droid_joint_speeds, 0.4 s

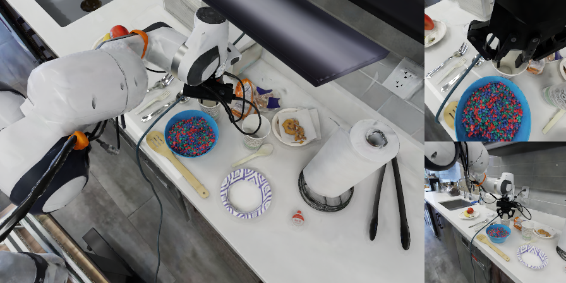R joints -15 37 18 -87 -12 124 -26, 707 -5 91, 0 2 -100, 51 -86 -1, 47. Camera 302 -369 876, 34 30 -89, 66 -75 0

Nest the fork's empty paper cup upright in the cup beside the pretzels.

[-0.04, -0.24, 0.05, 0.10, 0.07, -0.33, -0.06, 0.45]
